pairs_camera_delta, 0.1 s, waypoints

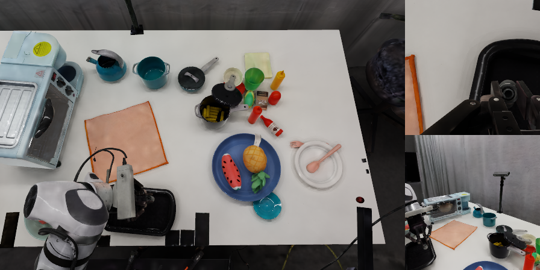R -177 209 773, 54 21 82, 13 94 -33, 21. Camera 882, 0 -32 -95

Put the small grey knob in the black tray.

position x=-5 y=+30 z=+2 rotation rx=+0.7 ry=+1.1 rz=+2.1 grip=-21
